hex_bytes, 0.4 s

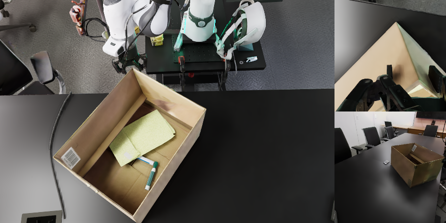R -143 922 643, 7 98 -20, 98 -3 19, 55. Camera 1149, -1 89 46, 100 1 0

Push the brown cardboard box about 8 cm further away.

8028038037F080180959F
